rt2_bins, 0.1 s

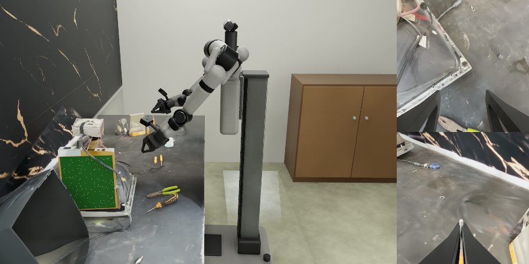R 465 -241 187, 79 55 -28, 59 -80 10, 2. L 392 362 203, 64 -32 -70, -45 -89 0, 49. Base. Camera 89 1887 842, 5 -94 -34, -100 -5 0

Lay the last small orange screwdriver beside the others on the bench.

0 127 137 123 116 132 133 255 128 128 128 128 128 128 114 128 128 128
